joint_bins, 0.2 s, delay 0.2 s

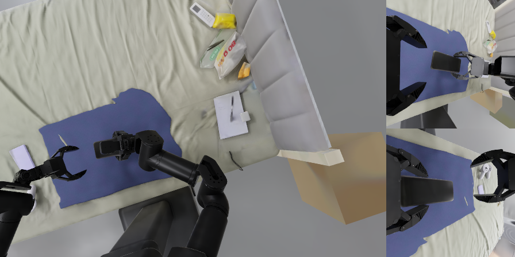R joints -34 -31 60 -91 -10 34 41, 419 -4 114, 9 63 -78, 99 -14 0, 83. L joints -24 47 -42 -101 5 25 -59, 407 126 167, 3 -63 -77, -100 -4 0, 94. Camera 331 -357 1195, 5 -1 -100, -32 -95 0

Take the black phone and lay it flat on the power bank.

126 130 130 130 129 126 131 113 128 128 128 128 128 129 128 255
